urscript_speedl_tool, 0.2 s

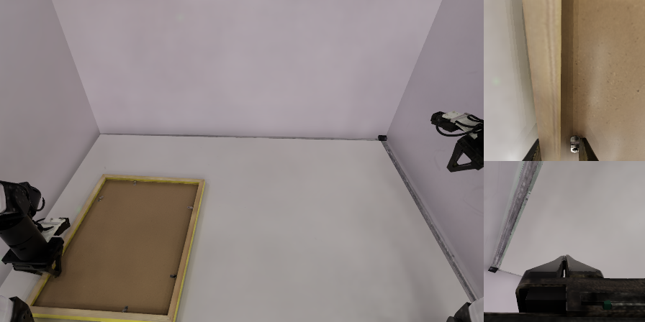R 479 431 489, -17 95 28, -87 -1 -49, 0. L -448 664 361, 2 100 -2, 100 -3 -5, 31. Camera 688, 1 65 76, 100 -1 0

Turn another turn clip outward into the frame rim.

speedl(in_tool([0.000, 0.000, 0.000, 0.00, 0.00, 0.00]), a=5) # right
rq_move(255) # right
speedl(in_tool([-0.001, -0.009, 0.000, 0.00, 0.00, -0.01]), a=5) # left
rq_move(230) # left
